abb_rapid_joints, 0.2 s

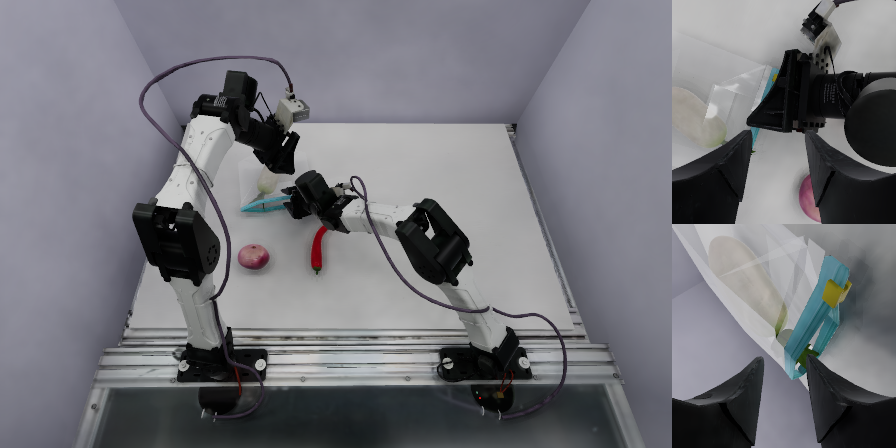R joints 48 137 99 1 13 112, 439 176 61, 68 44 -58, -60 -12 -79, 37. L joints -10 114 117 -66 32 37, 431 159 215, 29 -59 -75, -83 -54 10, 45. Camera -117 43 856, 50 0 -86, -1 -100 0
T_ROB_R: MoveAbsJ [47.9,136.7,99.3,1.1,12.7,112.1], vmax, fine, tool0;
T_ROB_R: g_MoveTo 36.8;
T_ROB_L: MoveAbsJ [-9.9,113.5,116.8,-65.6,32.3,36.9], vmax, fine, tool0;
T_ROB_L: g_MoveTo 45.1;

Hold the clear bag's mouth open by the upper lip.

T_ROB_R: MoveAbsJ [47.5,138.8,102.8,-0.9,12.0,111.5], vmax, fine, tool0;
T_ROB_R: g_MoveTo 18.5;
T_ROB_L: g_MoveTo 45.3;
